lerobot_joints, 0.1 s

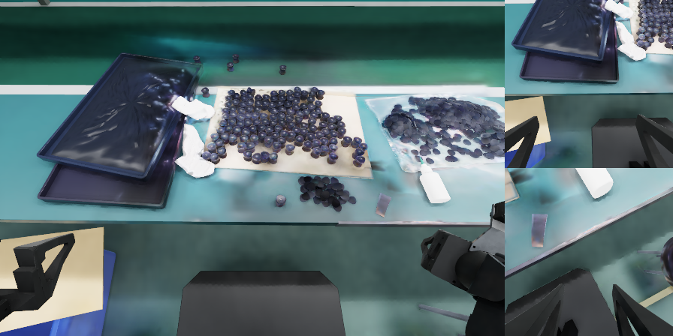R joints 32 4 -12 -140 -2 -22 81, 285 -311 77, 43 -24 -87, -48 -88 0, 50. L joints -28 -6 56 149 54 -20 -89, 278 322 198, 71 0 -71, -1 -100 0, 100. Torso joints 88. Base. Camera 218 25 501, 49 1 -87, 0 -100 -1
{"right_j1.pos": 32.1, "right_j2.pos": 3.8, "right_j3.pos": -12.3, "right_j4.pos": -140.4, "right_j5.pos": -2.1, "right_j6.pos": -21.9, "right_j7.pos": 81.2, "right_grip.pos": 50, "left_j1.pos": -28.3, "left_j2.pos": -5.5, "left_j3.pos": 56.3, "left_j4.pos": 149.3, "left_j5.pos": 54.1, "left_j6.pos": -20.3, "left_j7.pos": -89.1, "left_grip.pos": 100, "t1.pos": 88.5, "forward.pos": 0.0, "left.pos": 0.0, "turn_left.pos": 0.0}

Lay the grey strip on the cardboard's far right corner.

{"right_j1.pos": 32.1, "right_j2.pos": 3.8, "right_j3.pos": -12.2, "right_j4.pos": -140.4, "right_j5.pos": -2.0, "right_j6.pos": -21.9, "right_j7.pos": 81.2, "right_grip.pos": 50, "left_j1.pos": -28.3, "left_j2.pos": -5.5, "left_j3.pos": 56.3, "left_j4.pos": 149.3, "left_j5.pos": 54.1, "left_j6.pos": -20.3, "left_j7.pos": -89.1, "left_grip.pos": 99, "t1.pos": 88.5, "forward.pos": 9.2, "left.pos": 2.8, "turn_left.pos": 0.0}
